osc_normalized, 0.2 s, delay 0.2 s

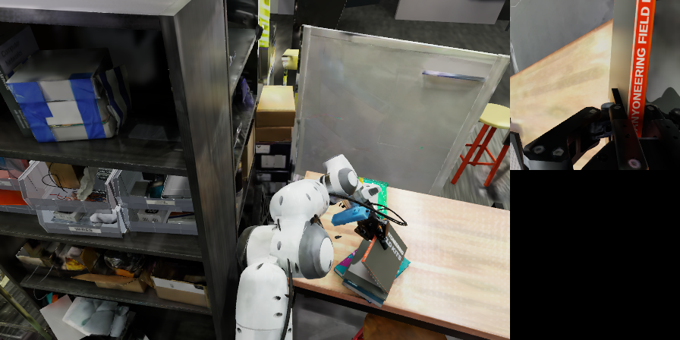R 469 -477 125, -61 -44 -66, 44 50 -74, 12. Camera -140 39 1052, 75 -9 -66, -12 -99 0

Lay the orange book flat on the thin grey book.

[0.014, 0.013, -0.020, -0.001, -0.004, -0.003, 0.35]
